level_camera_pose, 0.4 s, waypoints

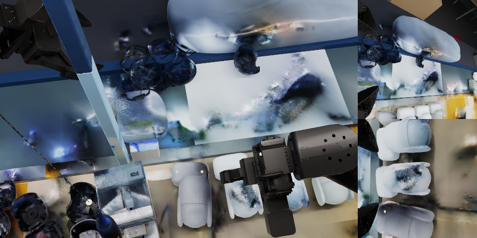R 169 856 255, -2 98 20, -99 1 -15, 92. L -168 619 465, 63 67 38, 31 24 -92, 92. Camera 1014, 0 90 43, 100 0 0
R542714314498598520401501485092 L458655366563567538531524408092

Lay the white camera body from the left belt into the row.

done
